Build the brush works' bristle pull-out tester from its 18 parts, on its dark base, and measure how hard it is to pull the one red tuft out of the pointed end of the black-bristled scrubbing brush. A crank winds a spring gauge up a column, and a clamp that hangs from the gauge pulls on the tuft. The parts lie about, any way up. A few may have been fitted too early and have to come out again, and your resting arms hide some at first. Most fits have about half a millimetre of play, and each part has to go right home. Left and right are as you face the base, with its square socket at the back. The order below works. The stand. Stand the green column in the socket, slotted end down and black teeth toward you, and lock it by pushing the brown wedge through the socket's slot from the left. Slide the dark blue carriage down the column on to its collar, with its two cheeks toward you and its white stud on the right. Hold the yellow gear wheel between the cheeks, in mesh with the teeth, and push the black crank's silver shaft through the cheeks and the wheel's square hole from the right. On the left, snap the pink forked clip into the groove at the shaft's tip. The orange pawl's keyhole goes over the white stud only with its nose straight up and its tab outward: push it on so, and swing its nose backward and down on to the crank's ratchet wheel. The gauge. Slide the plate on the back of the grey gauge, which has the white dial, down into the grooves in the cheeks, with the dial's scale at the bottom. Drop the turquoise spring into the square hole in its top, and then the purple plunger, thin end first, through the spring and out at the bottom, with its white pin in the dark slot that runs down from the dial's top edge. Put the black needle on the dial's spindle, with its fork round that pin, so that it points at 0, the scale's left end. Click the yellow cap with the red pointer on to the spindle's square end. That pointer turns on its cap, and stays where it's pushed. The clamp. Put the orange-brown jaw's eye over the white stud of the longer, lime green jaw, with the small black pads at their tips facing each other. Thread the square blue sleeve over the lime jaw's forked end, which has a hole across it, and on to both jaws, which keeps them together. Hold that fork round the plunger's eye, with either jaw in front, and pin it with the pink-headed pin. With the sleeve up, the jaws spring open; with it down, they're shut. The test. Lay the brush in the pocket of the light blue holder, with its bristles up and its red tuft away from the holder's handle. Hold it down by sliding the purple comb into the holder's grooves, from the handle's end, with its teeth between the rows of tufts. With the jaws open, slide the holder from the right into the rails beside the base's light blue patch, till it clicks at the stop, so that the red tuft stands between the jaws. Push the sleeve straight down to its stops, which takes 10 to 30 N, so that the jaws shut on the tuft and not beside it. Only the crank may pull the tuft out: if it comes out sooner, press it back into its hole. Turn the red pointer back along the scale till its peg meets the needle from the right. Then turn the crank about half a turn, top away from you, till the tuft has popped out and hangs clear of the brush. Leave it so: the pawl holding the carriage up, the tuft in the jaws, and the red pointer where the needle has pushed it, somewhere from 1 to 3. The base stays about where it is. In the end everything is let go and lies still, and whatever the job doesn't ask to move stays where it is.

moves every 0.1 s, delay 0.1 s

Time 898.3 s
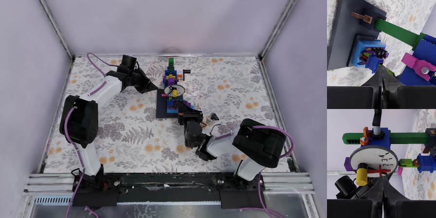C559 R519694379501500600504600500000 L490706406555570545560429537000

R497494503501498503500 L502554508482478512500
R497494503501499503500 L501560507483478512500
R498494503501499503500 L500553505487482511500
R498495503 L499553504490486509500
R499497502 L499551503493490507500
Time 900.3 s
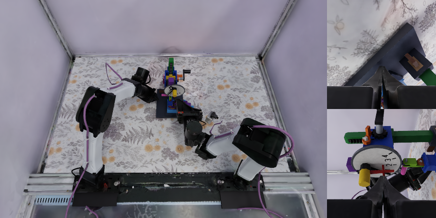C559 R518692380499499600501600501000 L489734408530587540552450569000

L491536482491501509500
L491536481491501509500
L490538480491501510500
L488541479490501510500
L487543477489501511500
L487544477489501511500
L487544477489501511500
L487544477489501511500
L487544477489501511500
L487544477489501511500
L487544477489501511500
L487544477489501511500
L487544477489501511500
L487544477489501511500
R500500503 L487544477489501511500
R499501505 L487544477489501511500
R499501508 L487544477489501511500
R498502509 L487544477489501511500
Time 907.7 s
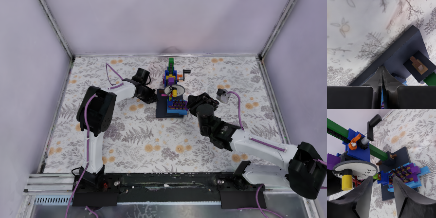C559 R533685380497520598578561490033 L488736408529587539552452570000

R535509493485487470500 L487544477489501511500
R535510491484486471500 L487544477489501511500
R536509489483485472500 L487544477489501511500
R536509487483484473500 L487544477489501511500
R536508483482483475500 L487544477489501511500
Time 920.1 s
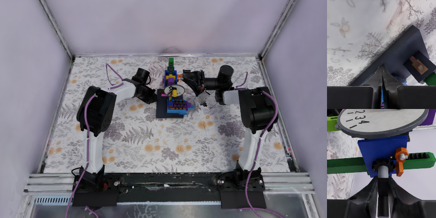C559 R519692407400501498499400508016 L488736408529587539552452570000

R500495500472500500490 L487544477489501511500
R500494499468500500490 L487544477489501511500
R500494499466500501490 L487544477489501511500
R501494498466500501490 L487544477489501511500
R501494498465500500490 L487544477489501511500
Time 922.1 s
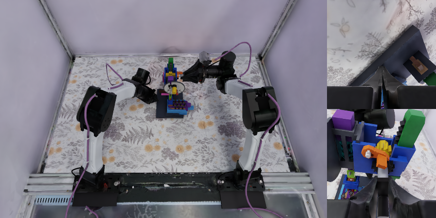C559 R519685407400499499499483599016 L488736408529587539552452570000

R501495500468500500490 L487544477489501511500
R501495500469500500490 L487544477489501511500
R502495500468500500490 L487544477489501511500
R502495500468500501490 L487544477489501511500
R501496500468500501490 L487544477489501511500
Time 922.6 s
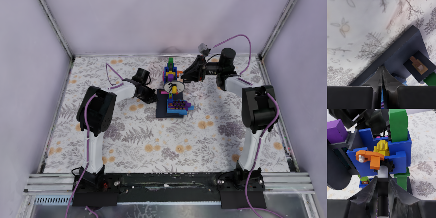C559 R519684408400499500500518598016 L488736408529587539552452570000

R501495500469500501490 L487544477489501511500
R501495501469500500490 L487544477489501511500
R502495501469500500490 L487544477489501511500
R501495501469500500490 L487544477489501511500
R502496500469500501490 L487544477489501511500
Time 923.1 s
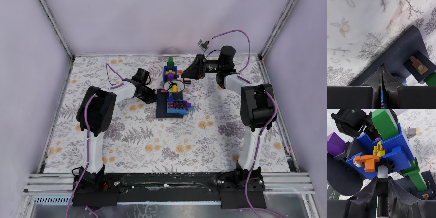C559 R519682408400499501500550586016 L488736408529587539552452570000

R501496500469500501490 L487544477489501511500
R501496500469500501490 L487544477489501511500
R501496501469500501490 L487544477489501511500
R501496501469499501490 L487544477489501511500
R501496501470499500490 L487544477489501511500
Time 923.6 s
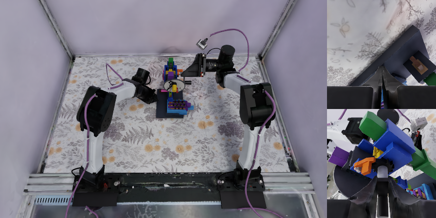C559 R519681409400499502500577564016 L488736408529587539552452570000

R501496501470499500490 L487544477489501511500
R501495500470499500490 L487544477489501511500
R502496500469499501490 L487544477489501511500
R502496500469499501490 L487544477489501511500
R501496500470499501490 L487544477489501511500
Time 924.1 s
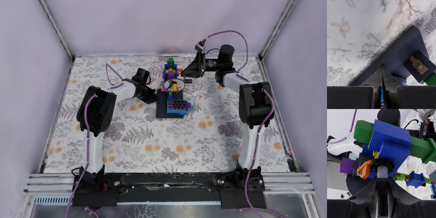C559 R519680409400499503500594534016 L488736408529587539552452570000

R501496500471499501490 L487544477489501511500
R501496500471499501490 L487544477489501511500
R501496500471499501490 L487544477489501511500
R501496500471499501490 L487544477489501511500
R502496500471499500490 L487544477489501511500
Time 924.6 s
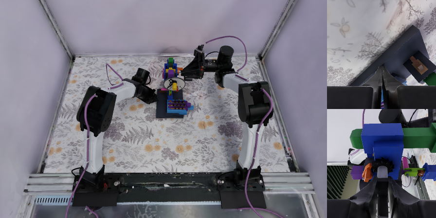C559 R519679410400499503499600498016 L488736408529587539552452570000

R502497499480499500490 L487544477489501511500
R502498499488499500490 L487544477489501511500
R502499499493500500490 L487544477489501511500
R501499499496500500490 L487544477489501511500
R502499499 L487544477489501511500
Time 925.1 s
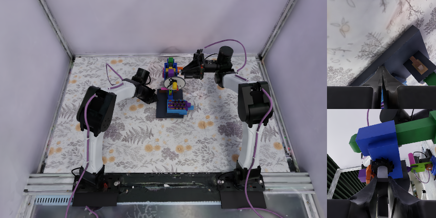C559 R519678410400500503500598479016 L488736408529587539552452570000

R502500499 L487544477489501511500
R501500499 L487544477489501511500
L487544477489501511500
L487544477489501511500
L487544477489501511500
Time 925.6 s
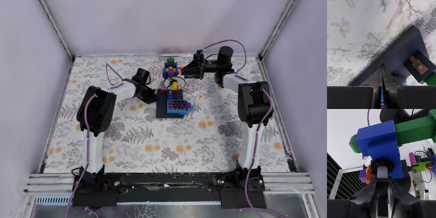C559 R519678410400500503500597477016 L488736408529587539552452570000

L487544477489501511500
L487544477489501511500
L487544477489501511500
R500500499501500500525 L487544477489501511500
R500499499500500500525 L487544477489501511500
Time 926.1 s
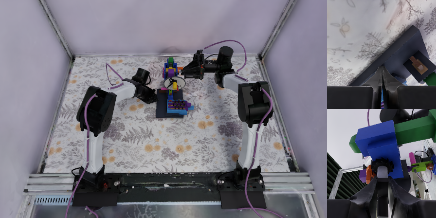C559 R519678410400500503499597477017 L488736408529587539552452570000

R500499500500500500521 L487544477489501511500
R500496501 L487544477489501511500
R500496501 L487544477489501511500
R499496501 L487544477489501511500
R504496501 L487544477489501511500
R509496501 L487544477489501511500
R517496500 L487544477489501511500
R523496499 L487544477489501511500
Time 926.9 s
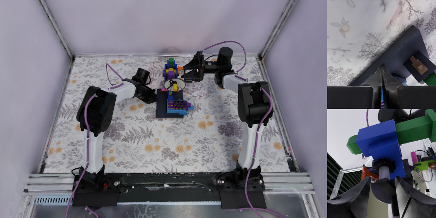C559 R519679410400500503500597475040 L488736408529587539552452570000

R525496499 L486544477489501511500
R525496498 L487544477489501511500
R522495496 L487544477489501511500
R518495496 L487544477489501511500
R513495495 L487544477489501511500
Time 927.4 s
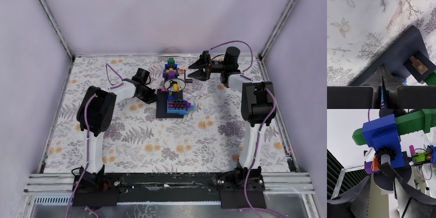C559 R527679411400500504499597475040 L488736408529587539552452570000

R511496495 L487544477489501511500
R511496495 L487544477489501511500
R513496496 L487544477489501511500
R511497496 L487544477489501511500
R508497497 L487544477489501511500
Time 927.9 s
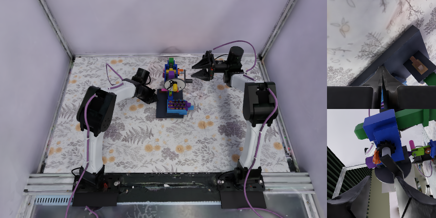C559 R531679411400500503499597474040 L488736408529587539552452570000

R504497496503500500500 L487544477489501511500
R503497496 L487544477489501511500
R503497497503500500500 L487544477489501511500
R503497497 L487544477489501511500
R502498497 L487544477489501511500
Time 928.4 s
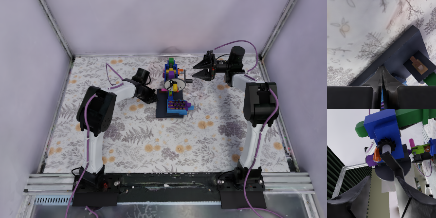C559 R532678410400500503499597475040 L488736408529587539552452570000

R502499498 L487544477489501511500
L487544477489501511500
L487544477489501511500
L487544477489501511500
L487544477489501511500
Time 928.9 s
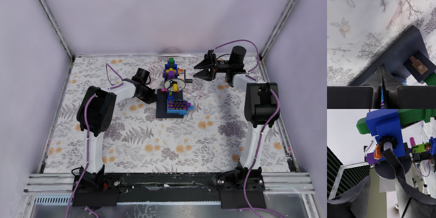C559 R532678410400500503499597477040 L488736408529587539552451570000

L491533483492501508500
L495521489495501505500
L498511494498500502500
L503500500500500499500
L503496500
L504493499
L504485499
L503477499
L503477499
L503482499
L503491498
L502498497
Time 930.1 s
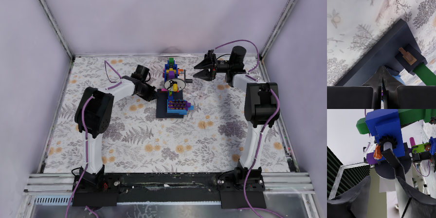C559 R532678410400500503499597477040 L489730408530587540552450569000

L502499497
L503499498
L502500499
L501501499
hold
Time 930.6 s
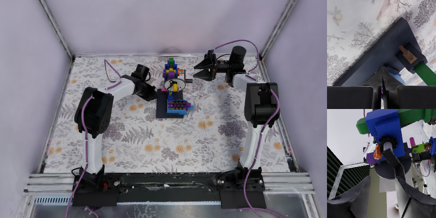C559 R532678410400500503499597477040 L488729408529587539552451570000

hold
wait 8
R501499505501504499500 L494492498502503502540
R501497509502507499500 L488482496503505503540
R503493512505511498500 L479472492506509505540
R504487513510514497500 L471462489508513506522
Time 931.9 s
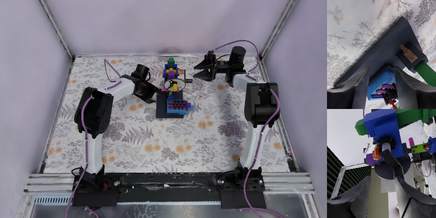C559 R532679410400500504499597475040 L488728407529588539554452569040

R505483512513516496500 L465458489510514506518
R506481510515516494500 L460464485509515508510
R506483509516516493500 L459474480507516510500
R506487508514515493500 L463482477505516511500
R507490507514515491500 L462483475505517511500
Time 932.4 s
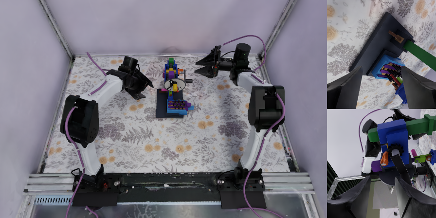C559 R534673413402503520501599486040 L478711405530583547566447553060

R508492506514515490500 L461482474506517512500
R508493505514514490500 L464484476506516511500
R510493503515513488500 L464483474507516511500
R511494501515513487500 L464484473507517511500
R511496501514511487500 L467489474505515511500
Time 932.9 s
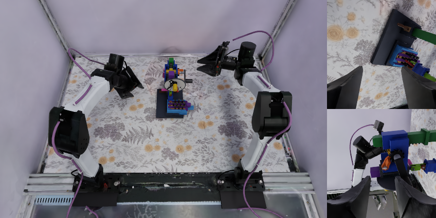C559 R537670414407509535509600498040 L466702399529582550579450536060

R512497498514511486520 L466488473506516512500
R513498497514511484520 L466488472507517513500
R512500497512510486514 L471493473505515511500
R514500495513510484500 L469492472506516512500
R516501494513510482500 L469492470506517513500
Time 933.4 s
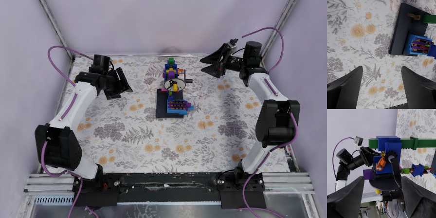C559 R541669412414517547524597509059 L455693391527579555589457518060

R514503495511508484500 L474497474504515511500
R516502492512507482500 L473495471505515512500
R518504490512507480500 L472495469506517513500
R516506491509506483500 L477500474504514511500
R518505488510506480500 L476499471505515513500
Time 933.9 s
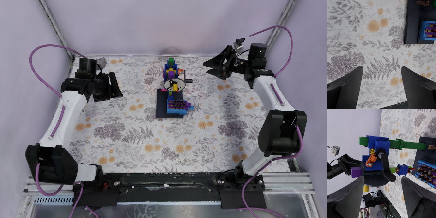C559 R545669408422526557542589516059 L445687382525577558595469500060

R520507486510506478500 L476499470506517514500
R523510481510505474500 L473501464506518517500
R526510477510505473500 L471498462508519518500
R528511475510503471500 L476499466507518517500
R529514473508502470500 L480503471505517515500
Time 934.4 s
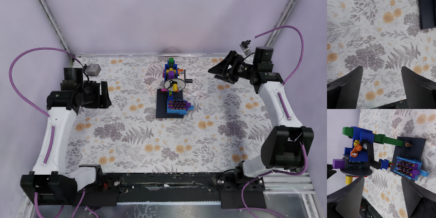C559 R552670400433538564563575522059 L437681371522574564597487482060

R530516471507501470500 L486508478502514512500
R530518469505500470500 L490511483500511510500
R530519467504499469500 L494512489498508506500
R530518466503498469500 L497511494497506504500
R531517464502497469500 L498511498497504502500
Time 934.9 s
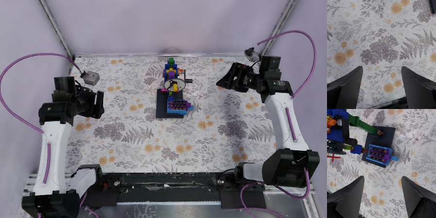C559 R561673388448552568583549526059 L432679364520572566595501469060

R532518463501496469500 L499511499497502501500
R530517464500495471500 L499510499497502500500
R527516468499495474500 L499510499497502500500
R523514473498495478500 L499508500
R517511483498496483500 L499506500
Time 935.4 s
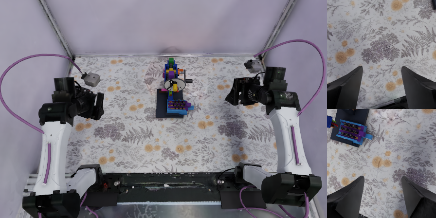C559 R569677374463564567593521531059 L432681363521573565594502467060

R515510486498496486500 L500504501
R513509489499497488500 L500503500
R512507489499497489500
R511505491500497490500
R510503493500498491500
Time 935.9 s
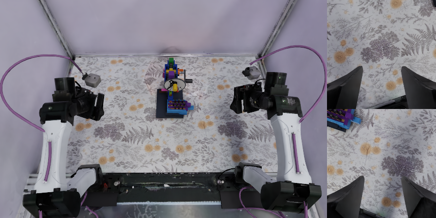C559 R573680368469570565593509534059 L432682363522574563594501466060

R509504494500498492500
R509504494499498492500
R509504494499498492500
R508503496500498493500
R506502499500499495500
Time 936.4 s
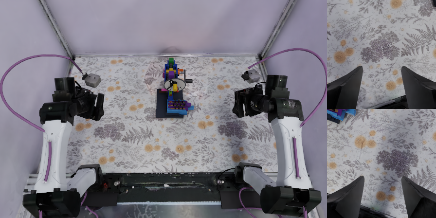C559 R575681364473572564593503536059 L432682363522574563594501466060

R505501501500499496500
R504501503500499497500
R504501503
R504500504
R503500504
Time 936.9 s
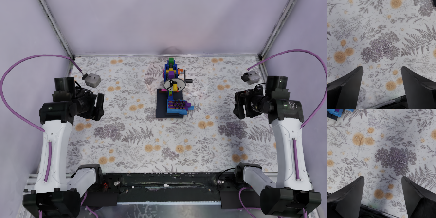C559 R575681363474573563593501537059 L432682363522574563594501466060

R502500503
R501499503
R501498502
R500497502
R500497502
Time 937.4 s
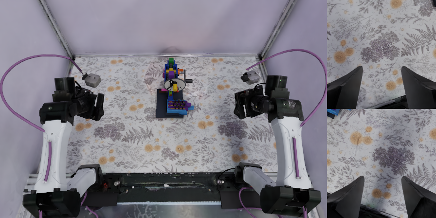C559 R576682364475574563593500538059 L432682363522574563594501466060

R500497502
R500497502
R500497502
R500497502
R500497502
R500497502
R500497501
R500497501
R500498501
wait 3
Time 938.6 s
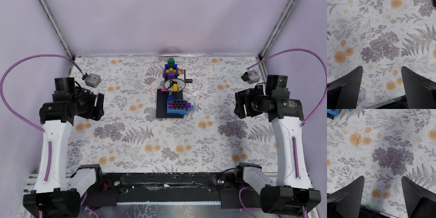C559 R576681364475574563593499538059 L432682363522574563594501466060

hold
hold
hold
hold
hold
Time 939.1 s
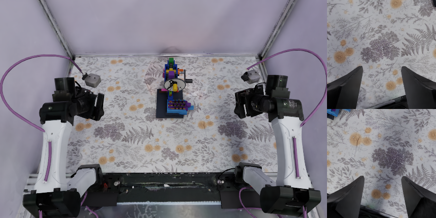C559 R576681364475573563593499538059 L432682363522574563594501466060

hold
hold
hold
hold
hold
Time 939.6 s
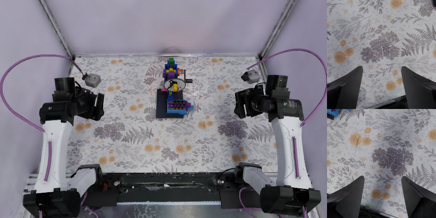C559 R576681364475573563593499537059 L432682363522574563594501466060

done
